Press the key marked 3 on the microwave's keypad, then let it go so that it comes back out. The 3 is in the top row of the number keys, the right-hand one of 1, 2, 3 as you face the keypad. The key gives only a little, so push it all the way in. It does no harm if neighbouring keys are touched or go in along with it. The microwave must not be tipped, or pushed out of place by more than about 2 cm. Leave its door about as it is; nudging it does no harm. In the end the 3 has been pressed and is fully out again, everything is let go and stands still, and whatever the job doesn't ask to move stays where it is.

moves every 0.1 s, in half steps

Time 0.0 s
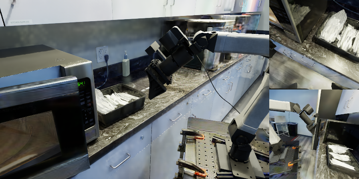C524 R515575406430569519527501596074

R472508490505504511460
R443518480510510522460
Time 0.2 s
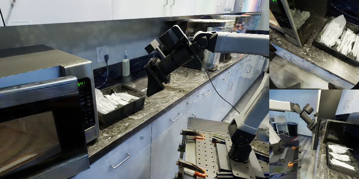C524 R510572405424562521527500596048

R413546464514518532460
R406578460513526530463
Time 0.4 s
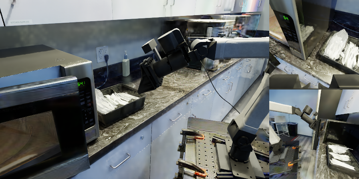C524 R503571402417551523527500596016

R397590465514534532484
R392602476514538529500
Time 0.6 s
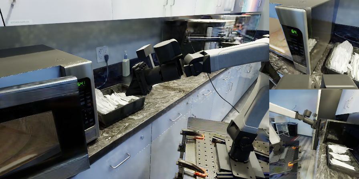C524 R491571397410534528531502595000

R402606486516540523500
R412602494515538519500
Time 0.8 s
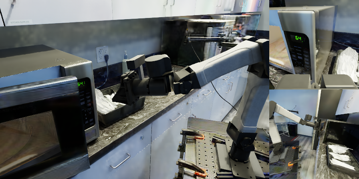C524 R476576393409516538539504592000

R432588502512530504500
R445580503509520489500
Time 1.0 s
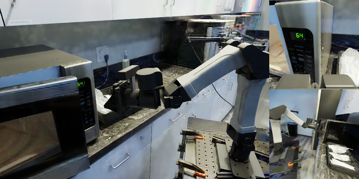C524 R471581392410512543543505590000

R448550506507514488500
R447514499505508497500
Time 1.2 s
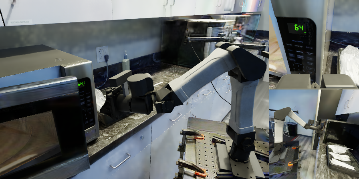C524 R466585393413515547547502588000

R459508496
R469520494504502495500
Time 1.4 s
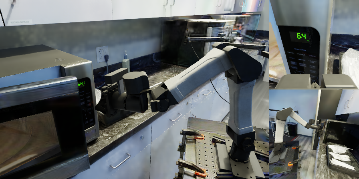C524 R462583393413513548548503588000

R479532494503500491500
R484534494503500491500
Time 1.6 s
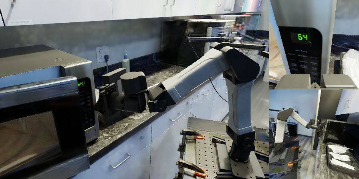C524 R461583393413512548548503587000

R491532494503500491500
R494530494503500491500
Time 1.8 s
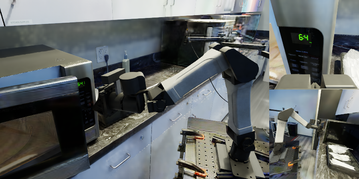C524 R460583393413512548548503587000

R497532495503500491500
R497532495503500491500
R497532495503500491500
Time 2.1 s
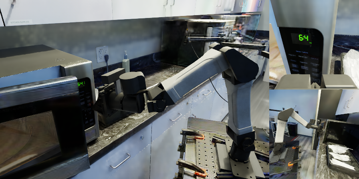C524 R460583393413512548548503587000

R497534495502500489500
R497528495502500492500
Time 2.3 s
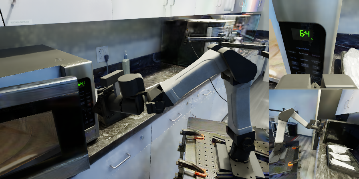C524 R460585393413514548548501588000

R499516496
R499504498
